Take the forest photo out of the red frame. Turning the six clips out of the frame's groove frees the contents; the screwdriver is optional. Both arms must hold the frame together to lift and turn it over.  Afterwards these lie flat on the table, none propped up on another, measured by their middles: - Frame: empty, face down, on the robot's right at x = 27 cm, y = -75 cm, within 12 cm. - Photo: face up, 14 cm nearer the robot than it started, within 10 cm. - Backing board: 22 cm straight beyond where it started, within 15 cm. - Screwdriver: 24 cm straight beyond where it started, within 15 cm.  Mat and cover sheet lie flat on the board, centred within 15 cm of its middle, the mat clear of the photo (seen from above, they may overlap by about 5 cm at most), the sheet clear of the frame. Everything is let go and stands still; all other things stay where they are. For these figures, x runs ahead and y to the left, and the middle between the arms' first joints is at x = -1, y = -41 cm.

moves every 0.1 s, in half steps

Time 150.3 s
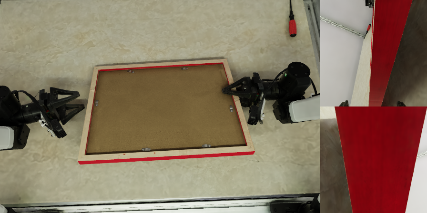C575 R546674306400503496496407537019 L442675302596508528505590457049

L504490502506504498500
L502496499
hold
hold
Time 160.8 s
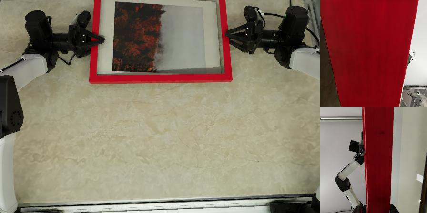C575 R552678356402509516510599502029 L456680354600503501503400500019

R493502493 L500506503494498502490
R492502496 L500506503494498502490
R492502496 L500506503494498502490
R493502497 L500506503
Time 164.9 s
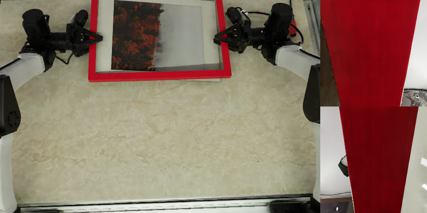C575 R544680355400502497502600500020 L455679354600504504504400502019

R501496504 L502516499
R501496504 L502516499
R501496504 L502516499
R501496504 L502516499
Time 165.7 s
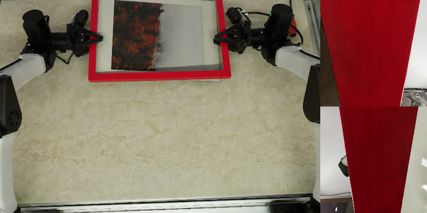C575 R544681355400502498502600501020 L455679355600504504504400502019

R499492506 L503510498
R501494504 L502510496
R501494504 L502508496
R500494503 L502508496
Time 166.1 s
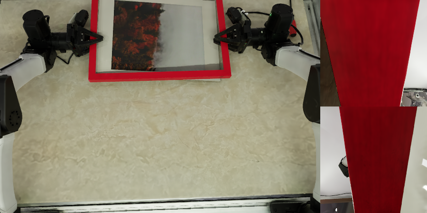C575 R544681355400503498503600501020 L455679355600504504503400502019

R500494503 L502508496
R500494503 L500506497
R500494503 L500506497
R498494501 L500506497
R498494501 L500504497
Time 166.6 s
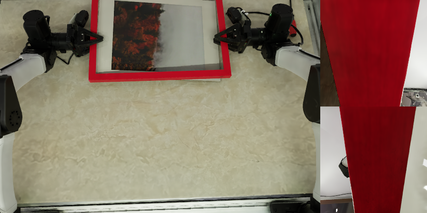C575 R544681355400503499503600501020 L455680355600504504504400502019

R501494502 L502504499
R501494502
R501494502
R498496501
R500496500
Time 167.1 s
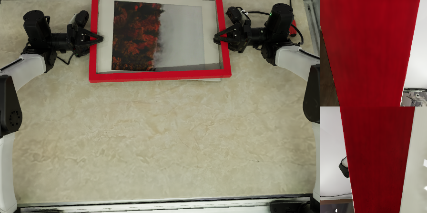C575 R544681356400503499503600501020 L455680355600504504504400502019

hold
hold
hold
L502492499497502500514
L502484499497502500509
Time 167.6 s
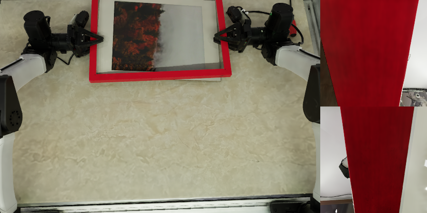C575 R544680356400503500503600501020 L455681354600504504504400502025

L502482499497502500507
R500502493 L497478502
R499504491 L485478503500494503500
R500504493 L472478502501488504500
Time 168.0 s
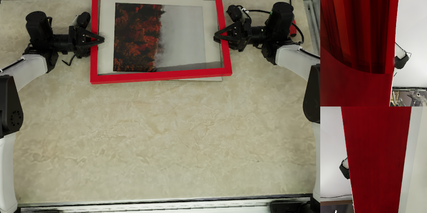C575 R544680357400503500503600501019 L455681354600504503504400501028

R500504493 L465478502499484506500
R501504494 L459478504496480505500
R499504496 L458476510496480505500
R500504497 L456476514497478507500
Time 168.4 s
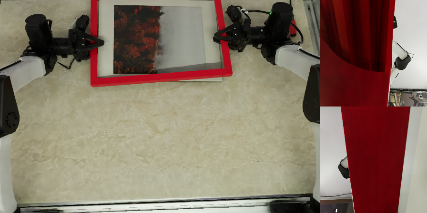C575 R543680356400503499503600501019 L455682351600506505506400501028

R502504499 L451476517499478506500
R502504499 L445474519497476507500
R502502499 L443474520497476507500
R503502500 L444474522498478504500
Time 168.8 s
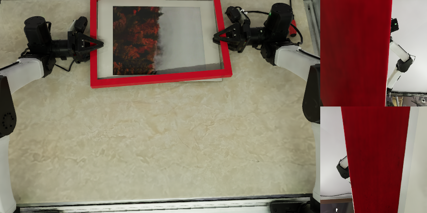C575 R543680355400503498503600501019 L454682350599508509508400501028

L448472524498480504500
L450472525500482503500
L450472525497482502500
L450472525497482502500
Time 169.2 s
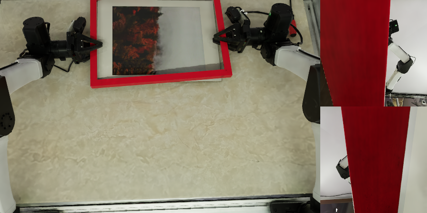C575 R543680356400503499503600501019 L453682351599508511508400502028

L456472524498484501500
L471472518501490502500
L492470510
R503498498 L502470506
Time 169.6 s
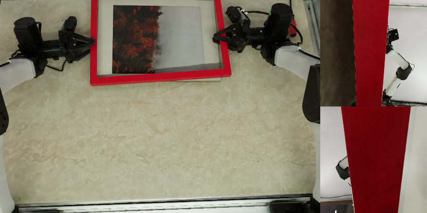C575 R543681356400503500503600501019 L447682353598510517509401506028

R503498498 L503472505
R502498496 L502472503506502498500
L504472502509502499500
L504474502509502499500
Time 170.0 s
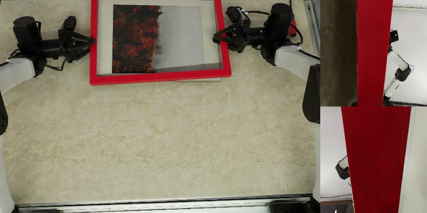C575 R543681356400503500503600501019 L447681353598511518509401507028

L504478502509502499500
L503484500509502499500
L503490500507502500500
L504494499506502498500
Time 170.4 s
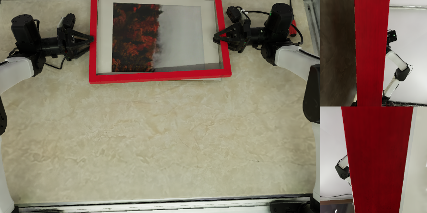C575 R544680356400503499503600501020 L447680354598510518509401505028

L503496498
L503498498
L502500496
L502502496
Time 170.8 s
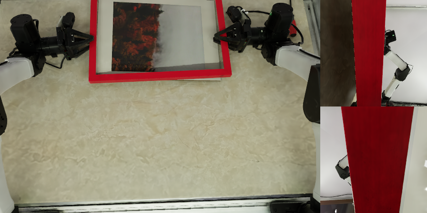C575 R544680356400503499503600501020 L447679354598509518509400503028

L502502496
L502502496
L499504496
L496504498
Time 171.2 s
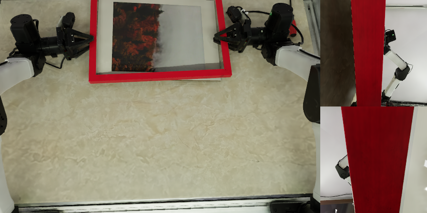C575 R544680356400503499503600501020 L447679354598509518509400503028

L493504497
L489504498
L490504500
L490504500
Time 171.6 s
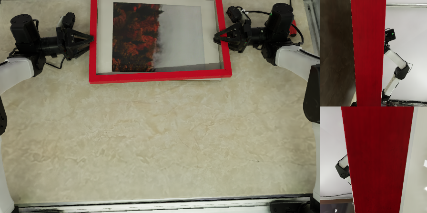C575 R544680356400503499503600501020 L447678354598509517508400503028

L490504500
L490504500
L490504500
L490504500
L491504501
L491504501
L492504503
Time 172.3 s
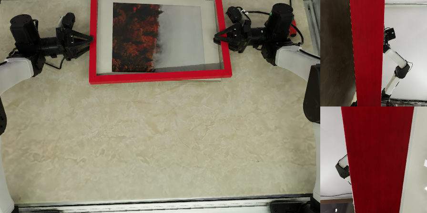C575 R544680355400503499503600501020 L447678353598508516508400502028

L492504503
L497506502
L500508503
L502508503
